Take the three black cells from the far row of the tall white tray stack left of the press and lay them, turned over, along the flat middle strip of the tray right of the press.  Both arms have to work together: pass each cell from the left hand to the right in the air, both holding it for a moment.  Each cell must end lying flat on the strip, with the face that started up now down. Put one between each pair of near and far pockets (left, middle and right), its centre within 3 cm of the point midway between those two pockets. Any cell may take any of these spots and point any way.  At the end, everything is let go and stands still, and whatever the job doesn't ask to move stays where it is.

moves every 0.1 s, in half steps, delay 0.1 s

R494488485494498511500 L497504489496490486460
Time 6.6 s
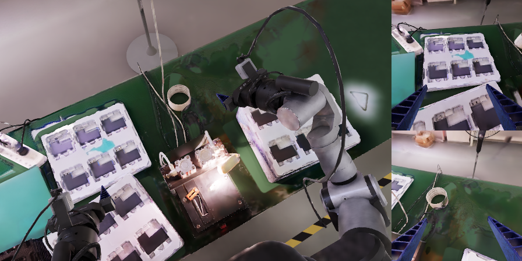C569 R526697366443558558572501570104e597676275 L422701281474560576594497534103e462695182

R487476470487498520500 L493508480494482474460
R486468463483498523500 L490504481494478469460e465492510
R483464456482496524500 L491508479494476469477e454490505
R485464457483496523500 L489508478491478475489
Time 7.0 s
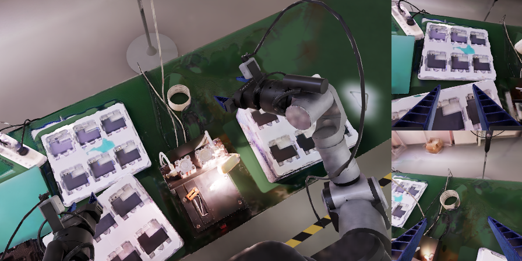C569 R522691359432554550568521571104e598676274 L421703277477569569585480549049e458694185

R485466457483496523500 L490510476490476472500
R483464456481496522500 L489506478492474473500e468490512
R484464455480496521500 L491508479492474473500e460488503
R483462456481496522500 L489510478490474476500
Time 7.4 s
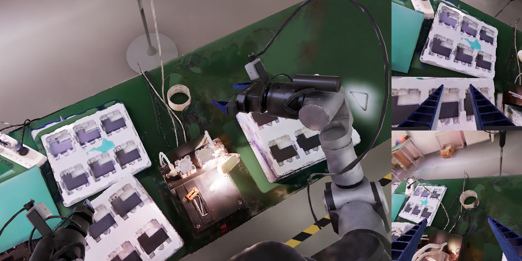C569 R519684350423549541561539569104e598677273 L420705273479576561571468563046e453692188

R483462456480496521500 L489508478490472476500
R484464455479494518500 L491506479491472475500e455482496
R483462456481494519500 L491508479490472476500e421468469
R482460458481494519500 L488512475488472480500
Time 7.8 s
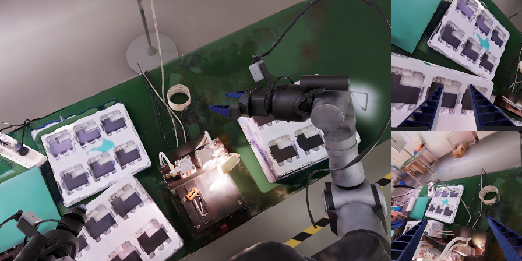C569 R515675339414541530550560562104e598678272 L417706267483585550546461580046e443688188

R481462455479492518500 L493512476488472480500
R481460455479492518500 L492510477488472480500e437460477
R481460455479492518500 L490510476487470482500e443460480
R480460457480492516500 L490510476486470483500
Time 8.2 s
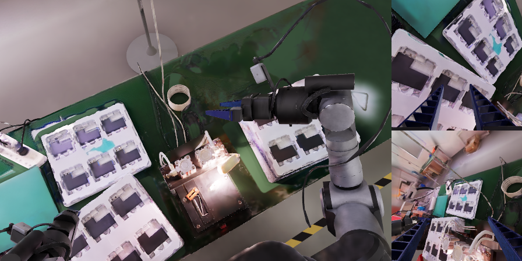C569 R511667330407533518538576554104e596678272 L416709262487591540520463591046e431681183

R480462457478492515500 L490510476486470483500
R481460455478490515500 L490510476486468483500
R483460456478490515500 L490510476488468484500
R483460456476490514500 L492510477487468486500
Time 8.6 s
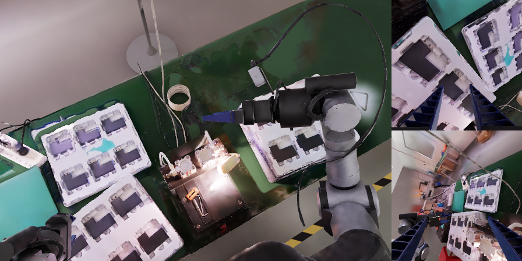C569 R507659320403525507525587542104e594679272 L414711257491595528493471595046e424674182

R481462455477490513500 L491510475485468485500e467462493
R480464457479488514500 L490510476486468488500e469462494
R483468461480488512500 L489508478487470491500
R490480476485492506500 L496506486492482493500
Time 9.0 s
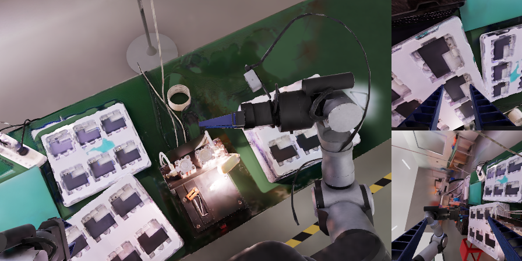C569 R503652312401517497515594530104e592680273 L413712253494598518471481594046e419668180

R493484480485492506500 L495506488491480495500e482474499
R491484479483492507500 L495506484488476493500e478468499
R491486484485492506500 L493506485489482494500
R494488485486492508500 L496506486491480495500
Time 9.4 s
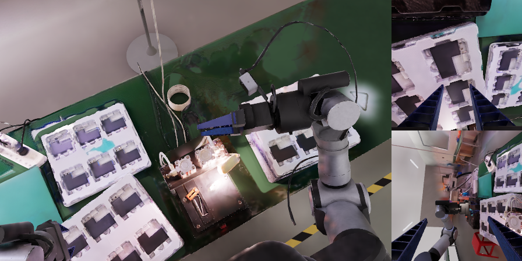C569 R502649308401511490509598519104e590680273 L412713250497599511456489589046e416664181

R495490488485492507500 L494506485489478494500e484476500
R496492491485492506500 L497506489491482495500e480468498
R495494493489494503500 L492504489494486499500
R497496494489492503500 L499504490495490497500
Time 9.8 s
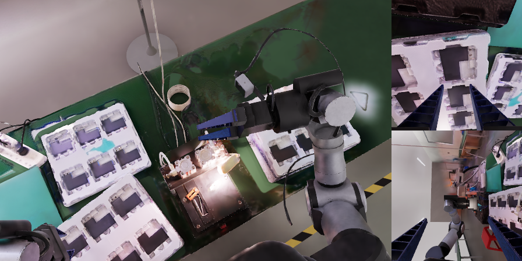C569 R501647306402505484504599510104e588680274 L411714247499600504443496582046e413660181

R497496494486490504500 L497504489495490497500e487474495
R497496496484492505500 L494504490494488499500e481464492
R497498496489494503500 L494504490496492500500
L499502497
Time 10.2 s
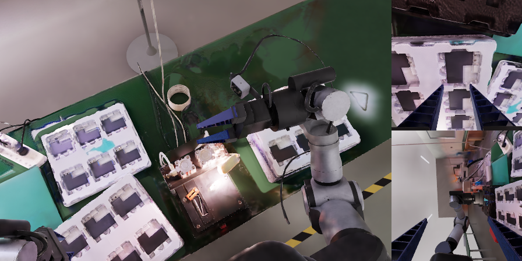C569 R500646304403501478501600501104e586680274 L410715245500600501437500578046e411656180

hold
hold
hold
L499514497
L501528498
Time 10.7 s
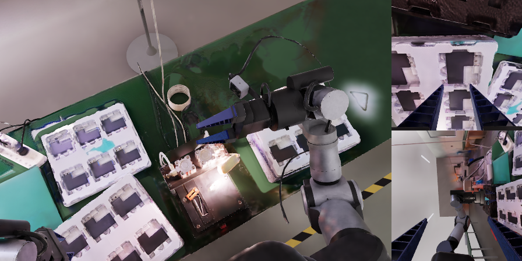C569 R500646304403500477500600500104e586680275 L410716245501600501437500577046e411656180

L503534495
L505532496e490478492
L502518496e485466494
L498514495
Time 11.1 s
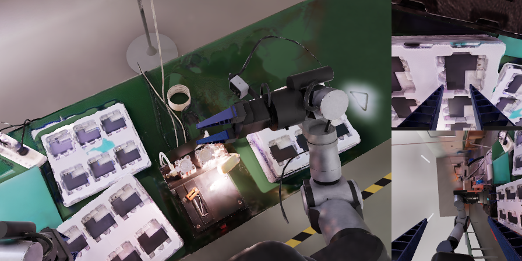C569 R500646304403500477500600500104e586680275 L410721245501600501437500577046e411655178

L500518500
L501516498
L502514496e494486499
L503514499e493484501
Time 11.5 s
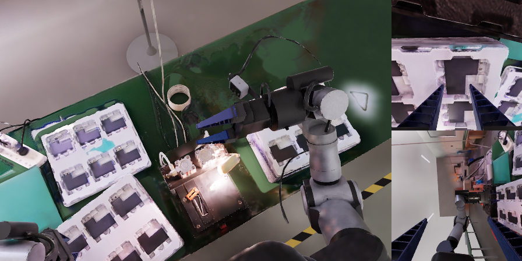C569 R500646304403500477500600500104e586680275 L410725245501600501437500577046e410654178

L499510497
L500510500
L498512499
L503510499
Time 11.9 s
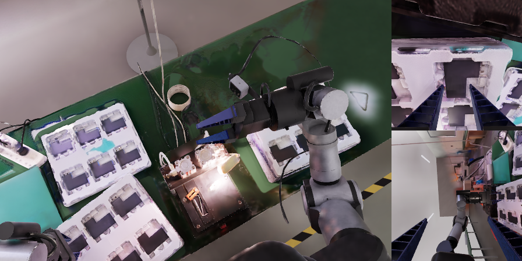C569 R500646304403500477500600500104e586680275 L410726244501600501436500577046e410652178

L503508499
L501504498e496490503
L501504498e495488502
L498502499499500502483
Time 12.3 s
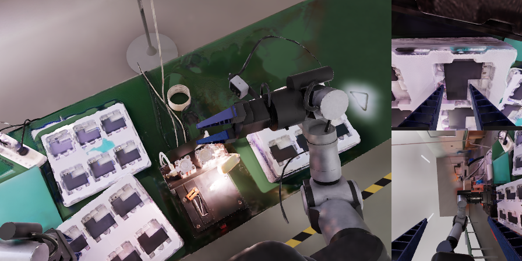C569 R500646304403500477500600500104e586680275 L410727244501600500437500577046e410652178

L502502501499500502483
L501500503500500500491
L502500501500500500492
L500500500500500500492
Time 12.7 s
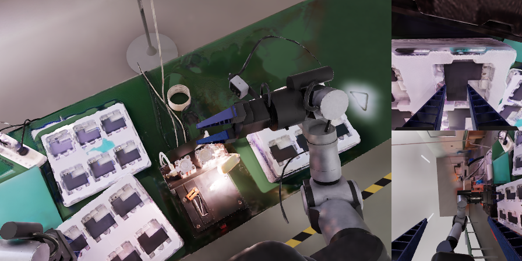C569 R500646304403500477500600500104e586680275 L410728244500600500436500577038e409650177

hold
L502478501502500496490
L502458501503500495490
L515432515510502485490
L530416523516506475490
L543414535518504471490
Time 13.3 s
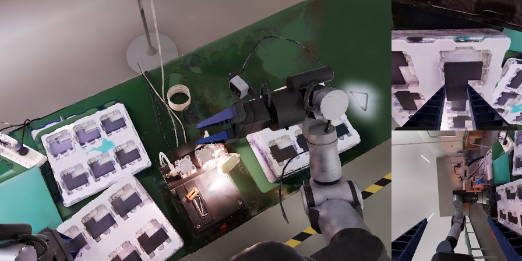C569 R500646304403500477500600500104e586680275 L414717246510599505438503578038e408648177

L553422540515502472490
L562428550517504473490
L567432553520504472490
L570436552518502471490e500502516
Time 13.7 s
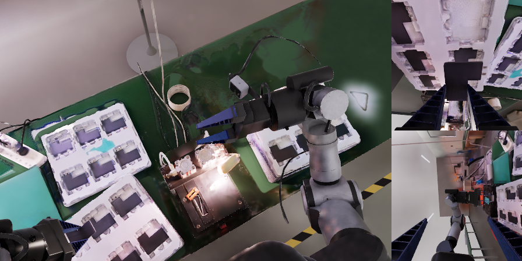C569 R500646304403500477500600500104e586680275 L428700256534592517442506581038e408646179

L572438555518502471490e500506521
L572440555520504472490
L575440555520502472490
L573438554518502471490
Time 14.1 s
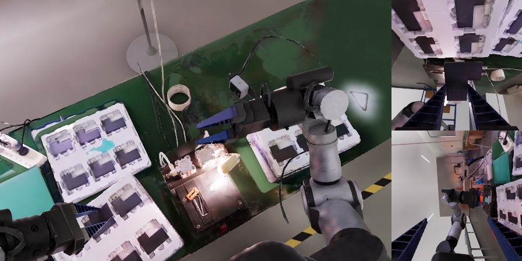C569 R500646304403500477500600500104e586680275 L442688266551581527445507583038e408649183

L576438553519504469490
L572438555521502470490
L573438554520502472490
L574436552520502472490
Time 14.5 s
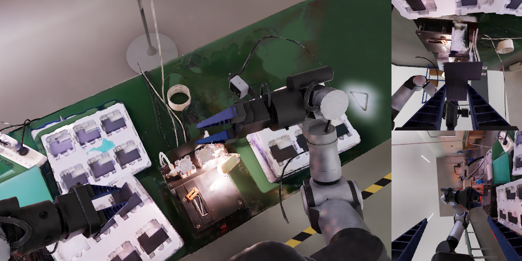C569 R500646304403500477500600500104e586680275 L460674278570561537448507585038e412656191

L576436553520502472490
L576438553520502472490
L577438551520502472490
L577440551520502472490e544544549
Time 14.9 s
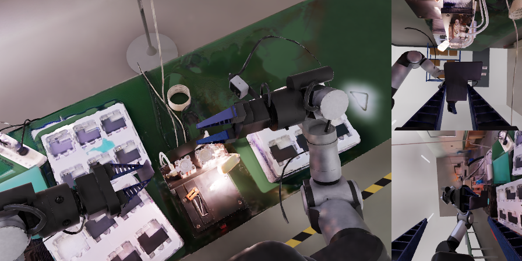C569 R500646304403500477500600500104e586680275 L476661290581539544451505587038e418663199

L575440550520502472490e550544550
L571438550519502469490
L569442549521500470490
L555456537520500472490
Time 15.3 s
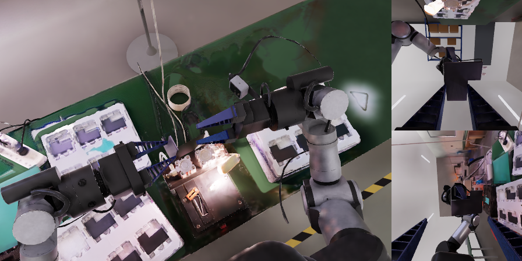C569 R500646304403500477500600500104e586680275 L490650299587518547452502588038e426670208

L540468527520502472490
L516486516510500482490
L501498507
L496500503
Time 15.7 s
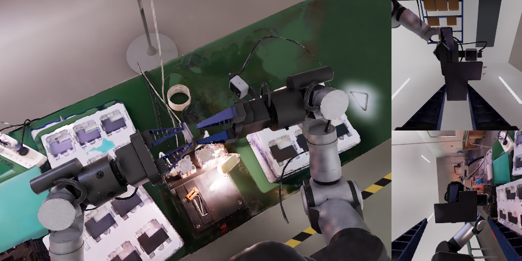C569 R500646304403500477500600500104e586680275 L497644303588500547453500588038e435676212

hold
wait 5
R492498498500500500487
R486498497500500500487
R488498498500500500493
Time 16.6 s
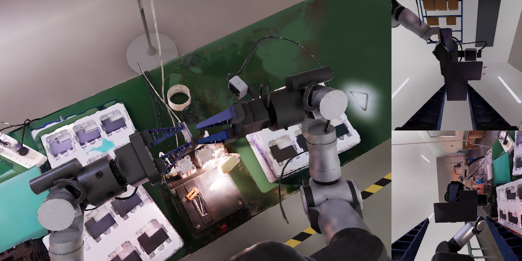C569 R499646304403500477500600500095e585680275 L497644304588499547453500588038e435676212

R490496497
R488496498
R490498497
R492498498
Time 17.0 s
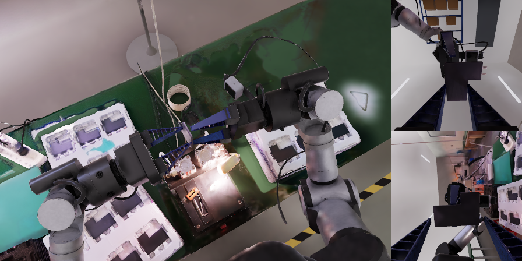C569 R497645303403500476500600500091e584681275 L497644304588499547453500588038e435676212

R491498500
R494498499
R496498498
hold
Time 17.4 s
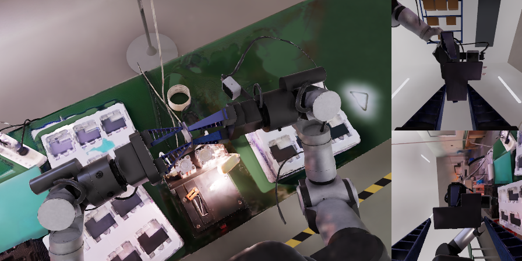C569 R496645303403500476500600500091e583681275 L497644304588499547453500588038e435676212

hold
R497500501500500500479
R497500501500500500479
R497500501500500500489
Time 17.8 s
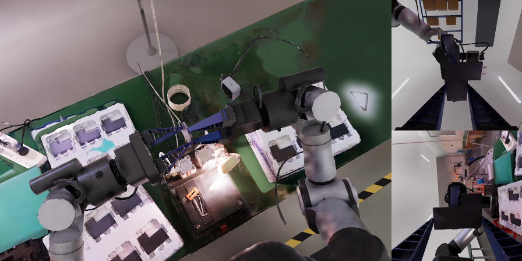C569 R495645303403501476501600500079e583681275 L497644304588499547453500588038e435676212

R500498500500500500492
R500498500500500500492
R499500502500500500492
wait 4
R500500500 L501500498500500500514
L501500498500500500509
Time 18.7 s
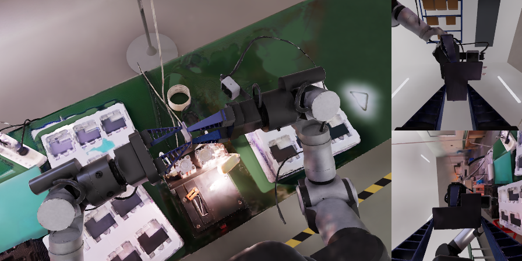C569 R495645303403500476501600500079e584680275 L497644304588499547453500588039e435676211

R519500511503502495490 L483502489495500504505
R539502521506504489490 L465502481492500510500
R555512528510506482490 L450510475491500516500
R560522528512506479490 L450518470487500520500
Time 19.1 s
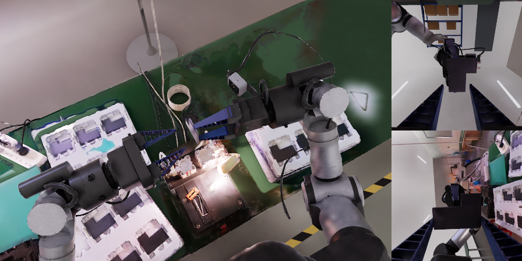C569 R502646306403508479508600504079e588677277 L491647300588508547453502588047e430673209

R560524528511506481490 L452518471487498520500
R559530525511504481490 L455522473489500519500
R561534526509504480490e564464501 L457530474489500519500
R561536526509506480490e568460496 L457534474488498518500
